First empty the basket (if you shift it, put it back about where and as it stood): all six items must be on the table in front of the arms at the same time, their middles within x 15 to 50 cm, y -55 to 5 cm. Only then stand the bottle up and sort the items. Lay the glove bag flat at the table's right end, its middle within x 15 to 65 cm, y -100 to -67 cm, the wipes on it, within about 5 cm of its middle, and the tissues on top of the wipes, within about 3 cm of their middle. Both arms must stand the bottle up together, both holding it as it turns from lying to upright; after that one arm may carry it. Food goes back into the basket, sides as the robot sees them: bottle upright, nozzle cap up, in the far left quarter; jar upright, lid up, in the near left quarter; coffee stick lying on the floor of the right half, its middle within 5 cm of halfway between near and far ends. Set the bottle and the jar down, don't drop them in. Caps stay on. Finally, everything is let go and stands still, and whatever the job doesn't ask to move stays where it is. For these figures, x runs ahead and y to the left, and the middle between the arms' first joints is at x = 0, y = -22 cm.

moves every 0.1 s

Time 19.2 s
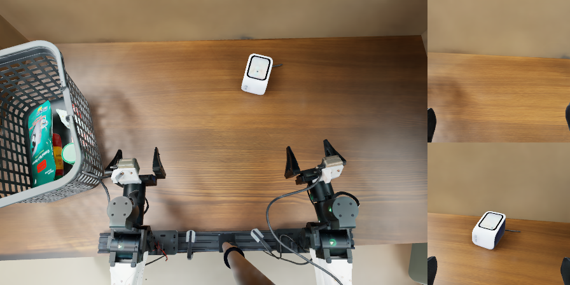C573 R566677305481499598598500519103 L449682303495509599600493505102

R509495501496500498500 L496493505496497499461
R518489503492501496500 L493486510492494497461
R526477504488499493500 L487470517489490495482
R526459503489495490500 L483450521491487494500
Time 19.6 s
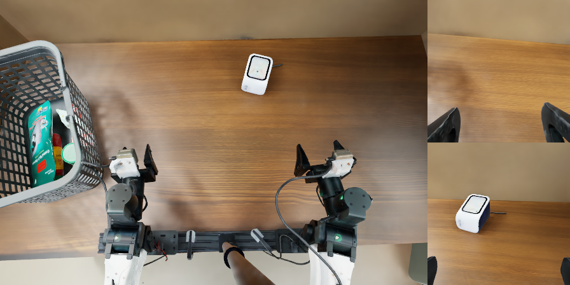C573 R576679307490517598599501510103 L446682306490525596599492513064

R525458503489492487500 L481446524490484494500
R521462503490489486500 L480450524489483494500
R510468502496489487500 L485462517495487495500
R513471502497490486500 L484461517495487495500
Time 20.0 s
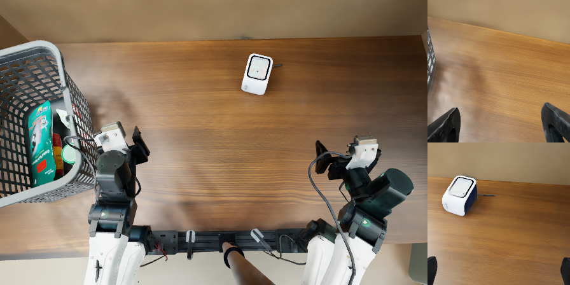C573 R585673307489536593599497513103 L441672313479542588596490528064

R520475500493492485500 L482461517491486494500
R518477502496494486500 L485461517496489496500
R521478503495493484500 L480460517497487495500
R526483500491494484500 L474463514492485494500
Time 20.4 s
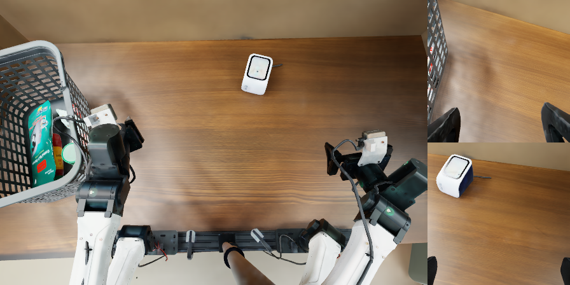C573 R592672306489550586598493517103 L437665317472557578592491539064

R523480503496495485500 L478463514497488495500
R526485502495496484500 L476466515497488494500
R529490498490497484500 L471469511493487493500
R527487500493498485500 L476469513497489494500
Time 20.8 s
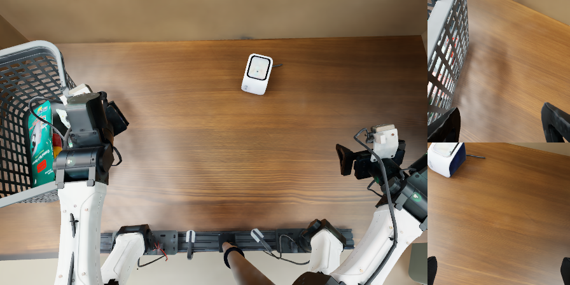C573 R599672306491562578597488521103 L428658321466568565584492553064

R530489500493498484500 L475471513498490493500
R532492497490499485500 L470475509494490491500
R530490499492499486500 L473476510497491493500
R531492499491499486500 L471478510498492492500
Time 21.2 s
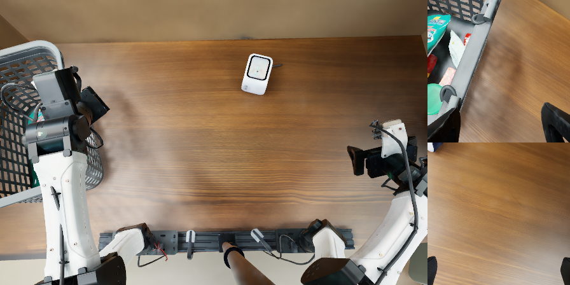C573 R607673305496571570595482524103 L419654322464577553577492563064

R531493497489500486500 L468480506496491491500
R531492498490500486500 L466480508497491492500
R531493497490500486500 L466484507497492492500
R531493497489500487500 L465487505497492491500
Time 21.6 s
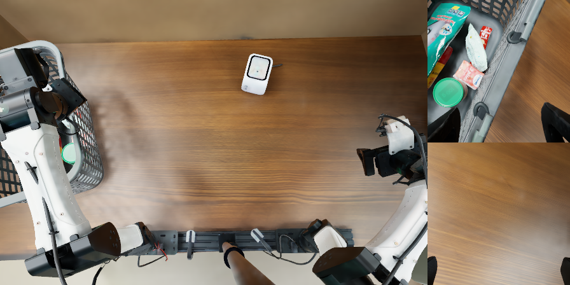C573 R614674304502580560593477527103 L407651322467585541568491573064

R530493497490500488500 L464487505497492492500
R525492498493500490500 L474490506499495494500
R520492498495500491500 L479493507500497496500
R517491500496500493500 L482495505500497496500
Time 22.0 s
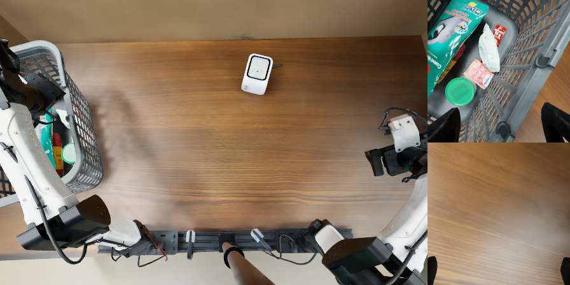C573 R619675303508585552592474530103 L398650322471590533561491579064

R515490500497500494500 L482496505500497496500
R514490501498500494500 L484497505500498497500
R512490501499500494500 L486497505500498498500
R511490501499500495500 L488496504500498498500
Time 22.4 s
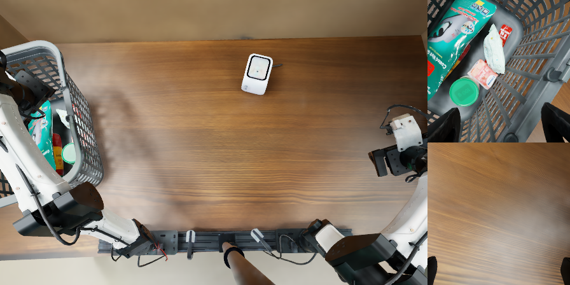C573 R621676302510587548591473530103 L394650322473592529557491581064

R510490502500500495500 L488496504
R510490503500499496500 L488497504501498499500
R510490503500499496500 L488498503500498498500
R510490503500499496500 L490498503
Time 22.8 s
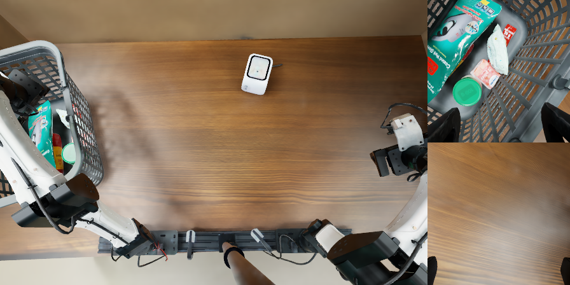C573 R623676302511588547591472531103 L391650322475593527555491583064

R508489502501500496500 L493498504
R507489502501500496500 L496497503
R507489503502500497500 L497496503
R506489503502499497500 L497496502
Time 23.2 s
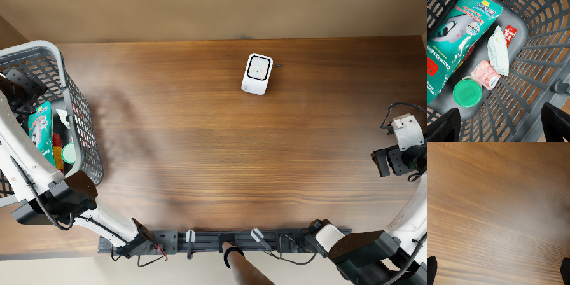C573 R623676302512588546591472531103 L390651322475593526555491583064

R506489503502499497500 L497497502
R505491502 L498498502
R503496501 L498499502
R501498501
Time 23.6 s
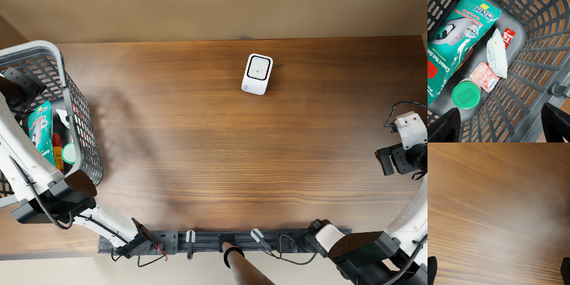C573 R625673303514587547590469531103 L389650323475593528554490583064

hold
hold
hold
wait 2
L494509501499497498500
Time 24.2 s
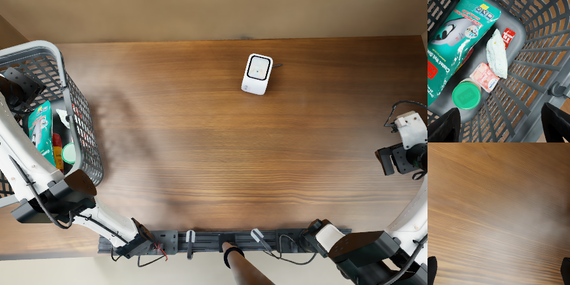C573 R625673303514587547590469532103 L389650323475593528555490583064

L488518503497494496500
L481530506496490494500
L478537508495488493500
L481532507496488494500
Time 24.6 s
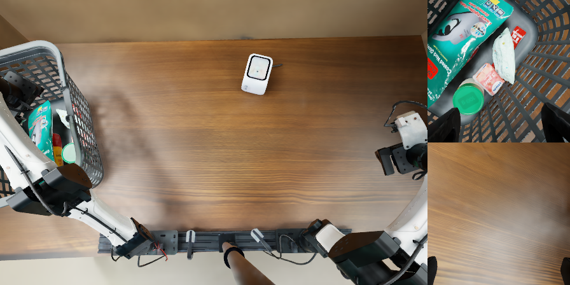C573 R625673303514587547590469532103 L383659324480596520547492588064

L483533509496489494500
L485533511497489494500
L487532511497490495500
L490534512497490495500
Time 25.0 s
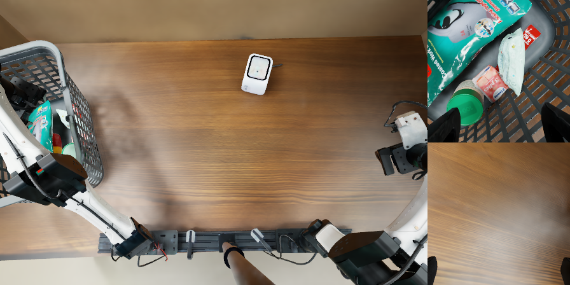C573 R625673303514587547590469532103 L379670326485598513540494592064

L493536513498491496500
L496535513498492496500
L501538510496493495500
L504540510496495496500
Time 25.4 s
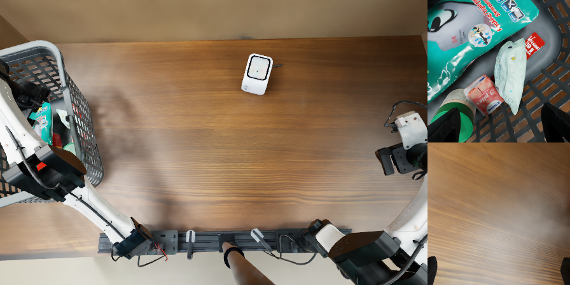C573 R625673303514587547590469532103 L376680330487599510533495594064

L505537508497496496500
L507531506497496497500
L507523506498497497500
L508521506498498498500
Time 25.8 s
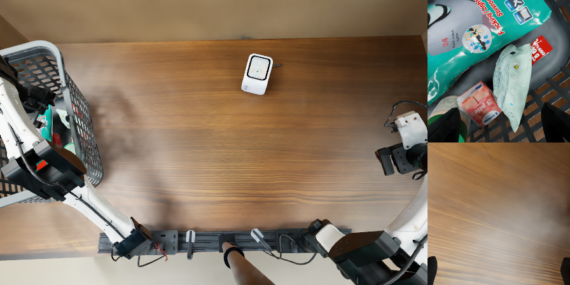C573 R625673303514587547590469532103 L375689331489599508529495596064

L508520506498499498500
L509520506498499498500
L509518506498499498500
L509518506498499498500
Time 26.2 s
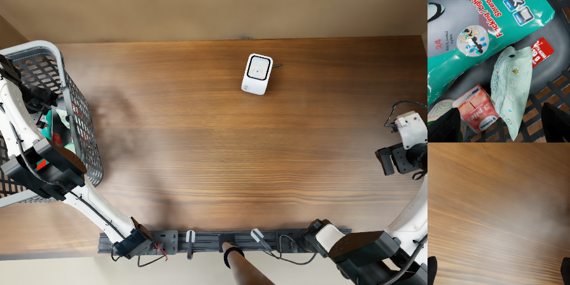C573 R625673303514587547590469532103 L375691332489599508528495596064

L509519506498499498500
L509519506498499498500
L510517504498499498500
L509513504498500498500
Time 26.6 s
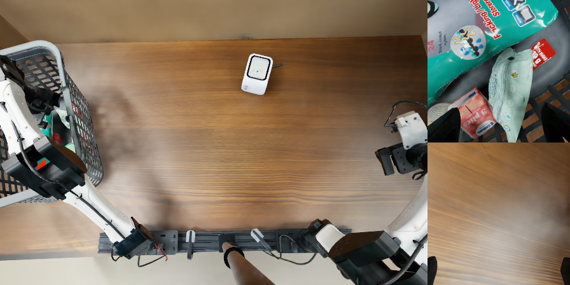C573 R625673303514587547590469532103 L375695333489599508527496596064

L509511503
L509509504
L509508503
L508508503
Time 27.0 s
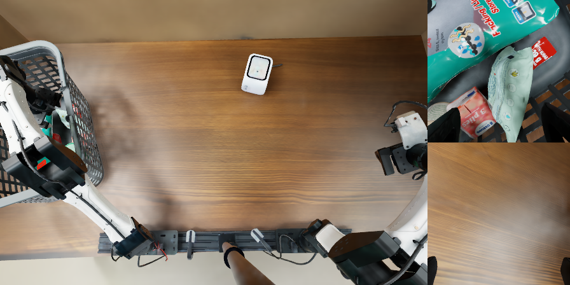C573 R625673303514587547590469532103 L376695333490599507527496596064

L507507503
L504505501
L501504500
hold
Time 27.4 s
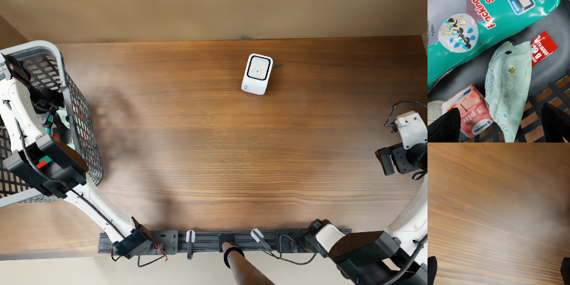C573 R625673303514587547590469532103 L378697334491599506527497596064

hold
hold
L498500503501504501500
L495500507503509502500
L495511509503512503500
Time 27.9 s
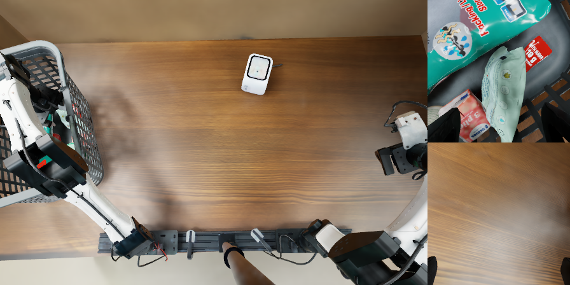C573 R625673303514587547590469532103 L376697336489599509530494595064

L496522508502513503500
L500529503500510501500
L502528502499506500500
L503526501499504500500
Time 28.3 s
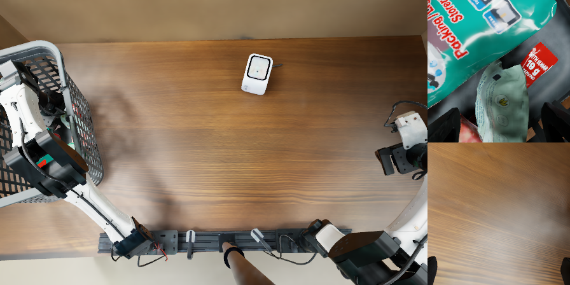C573 R625673303514587547590469532103 L376706338488599511537494593064

L503526502500503500500
L503520501499503500500
L503513500499503499500
L501506501
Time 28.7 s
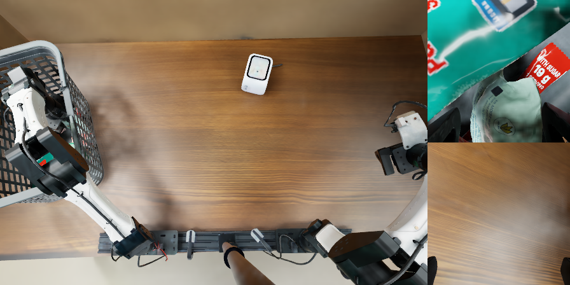C573 R625673303514587547590469532103 L376714338489599511538494592064

L501503501
L501502500500502501495
L500501500499502500495
L500499500499502500493
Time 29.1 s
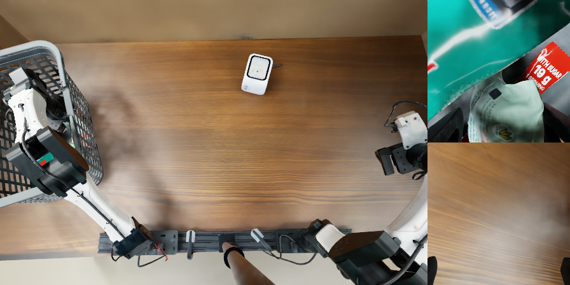C573 R625673303514587547590469532103 L377715338489599512538493592058

L499497501500502501493
L499496501500502501493
L499495501500502501493
L499495501500501501493
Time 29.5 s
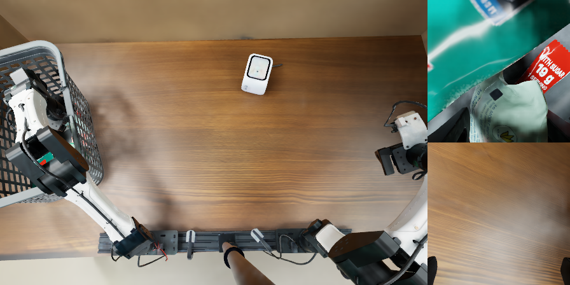C573 R625673303514587547590469532103 L377716338490599511539494592048

L499495502501501501493
L498495503501500501493
L499496502501500501493
L499497502501500501493
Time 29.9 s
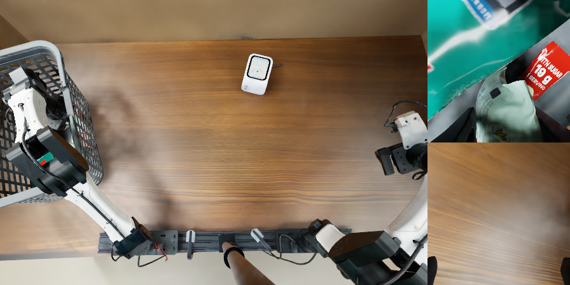C573 R625673303514587547590469532103 L377715338490599511540494592039

L500498501500500501493
L499498500500500501493
L499498500500500500493
L500498501501500500493
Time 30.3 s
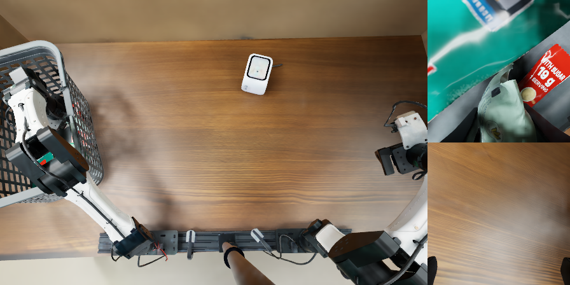C573 R625673303514587547590469532103 L376715338489599511540494591030

L500498501501499500493
L501499501501499500493
L501499501501500500493
L501499501501500500493
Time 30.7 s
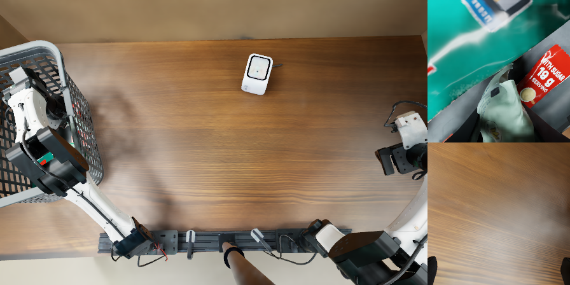C573 R625673303514587547590469532103 L376715338489599511540494591027

L501499500501500500495
L500499500500500500506
L500487499
L500474499
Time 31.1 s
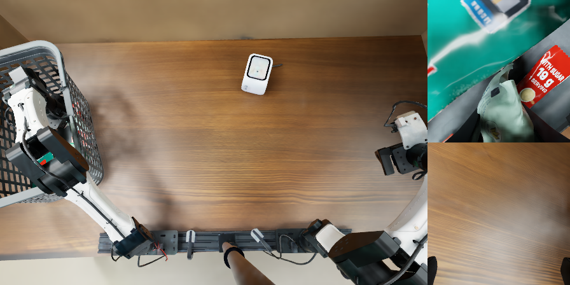C573 R625673303514587547590469532103 L376714338489599510540495591027

L494456500502500501500
L487445501504500502500
L483444500506500504500
L480450498507499505500
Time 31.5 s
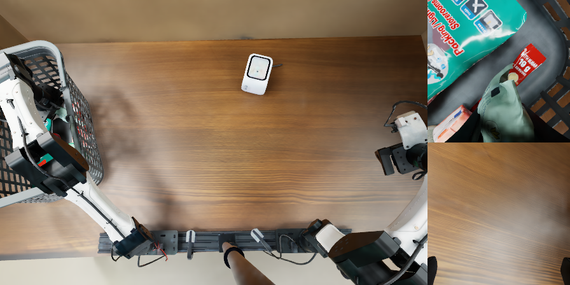C573 R625673303514587547590469532103 L375698339488598513541493591027

L486471495504499503500
L488483494502499502500
L491489494
L492491494
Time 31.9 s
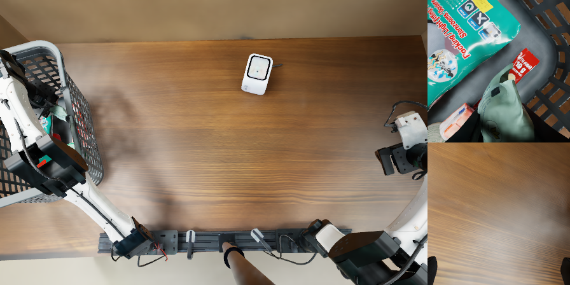C573 R625673303514587547590469532103 L374694339486598515541492591027

L492493494
L492493494
L493493495
L496495497
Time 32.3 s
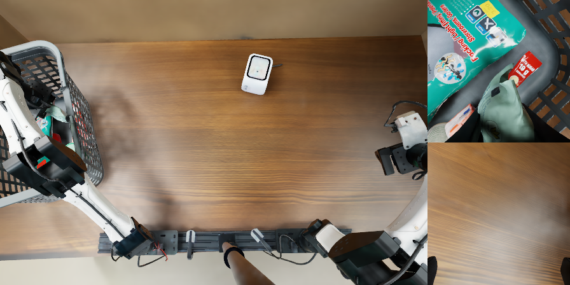C573 R625673303514587547590469532103 L372693338486598515540492591027

L499498499
hold
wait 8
L499484498503500500500
L498469496505500500500
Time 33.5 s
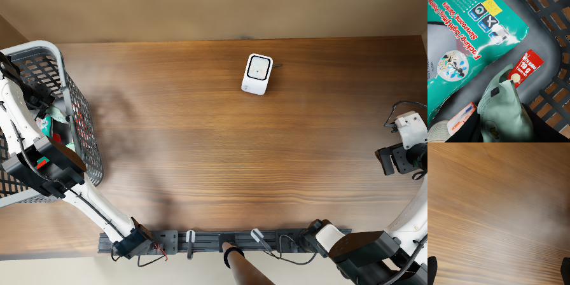C573 R625673303514587547590469532103 L373692337487598514540492591027

L495447496511500503500
L491431496516501505500
L492426494518501507500
L492426495520502509500
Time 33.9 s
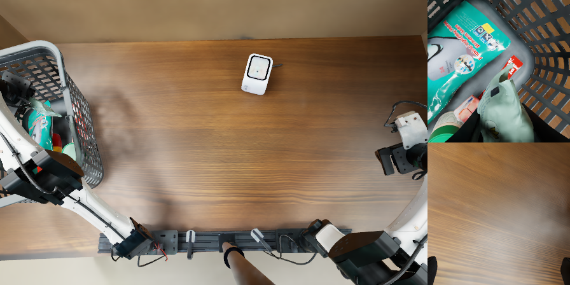C573 R625673303514587547590469532103 L370670335481594529541480589027

L498430495521503509500
L501432496521504509500
L515437499521505505500
L528443501519506500500
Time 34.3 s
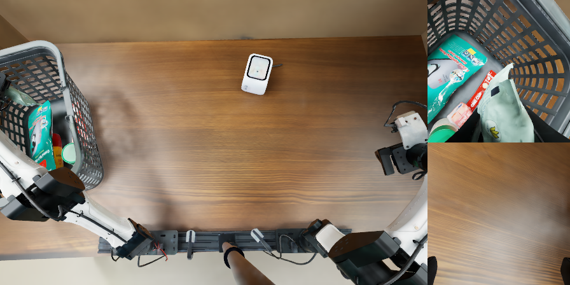C573 R625673303514587547590469532103 L372646332473582550546465582027

L538464507514506493500
L543483510509505488500
L546496512505505484500
L537502513503504487500
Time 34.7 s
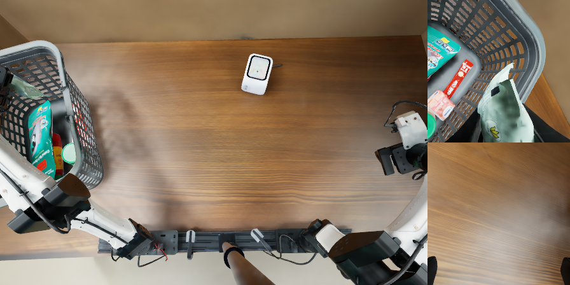C573 R625673303514587547590469532103 L384637332481578559546454576027

L536508513500503485500
L539513512497502484500
L546515513496502482500
L532511514498502487500
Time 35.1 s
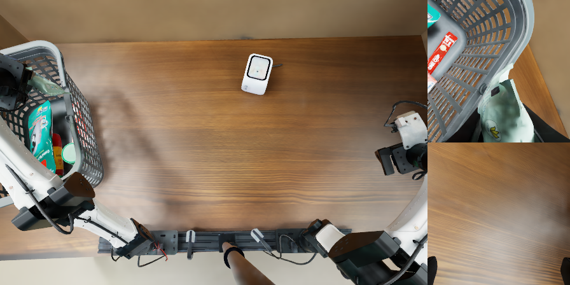C573 R625673303514587547590469532103 L396639334494581558542450576027

L532514511498501487500
L535518510497500487500
L544520512497500486500
L534514511498500489500
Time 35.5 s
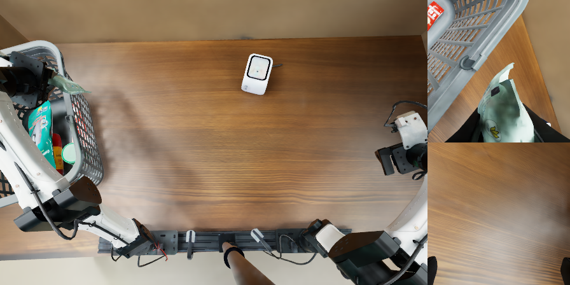C573 R625673303514587547590469532103 L406642336503583556537447577027

L532516510501499491500
L533520511503499493500
L543524509503500492500
L535520506501500493500
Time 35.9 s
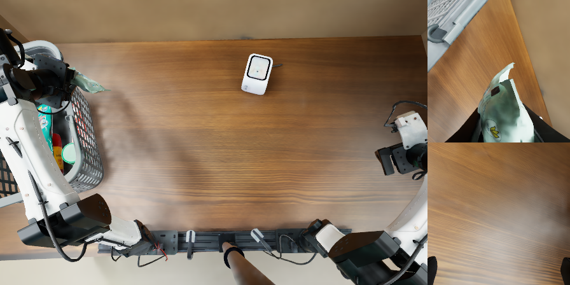C573 R625673303514587547590469532103 L417646338507580560535442573027

L533522506501499493500
L534526508502499494500
L541531508501499493500
L531526505499498494500
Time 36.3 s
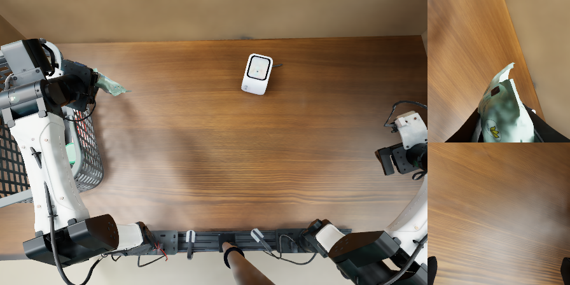C573 R625673303514587547590469532103 L427650340510576565535436569027

L528527505499497495500
L528530507501497496500
L535535507500498496500
L527530504498498496500
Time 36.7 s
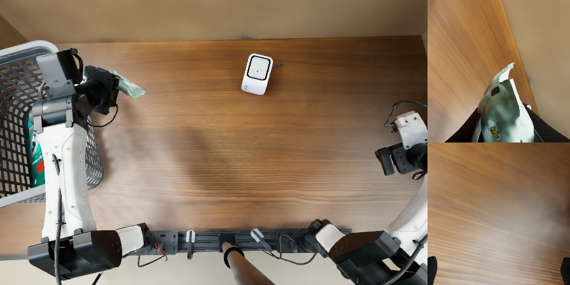C573 R625673303514587547590469532103 L437656342513572568533432566027

L526531504498497497500
L527532506500497497500
L533536505500498497500
L525532503498497497500
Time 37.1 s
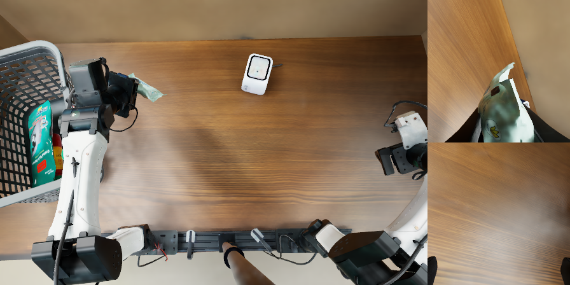C573 R625673303514587547590469532103 L448664343516569571531429563027

L524533503498497498500
L526533505500497498500
L532537505500497498500
L524533502498497498500
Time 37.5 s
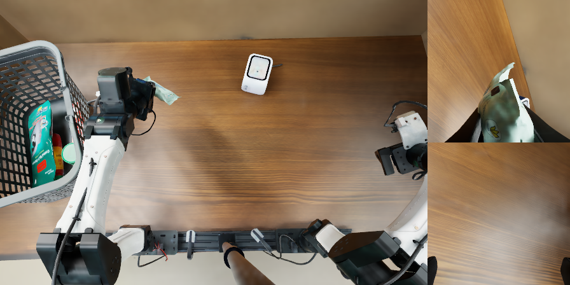C573 R625673303514587547590469532103 L458671345517566573530426560027

L523533502497496498500
L526535504499496498500
L533541505499497498500
L524540502496497499500
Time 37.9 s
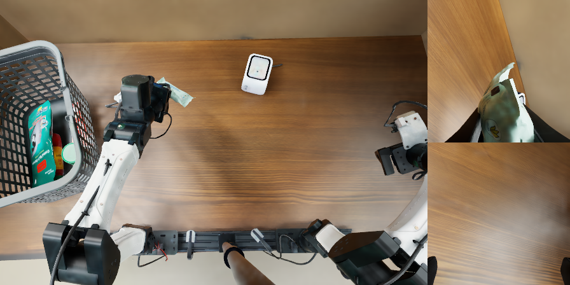C573 R625673303514587547590469532103 L467675347519561577528422556027

L522544503495497500500
L525546504497497500500
L532550504497497499500
L523547500495497500500
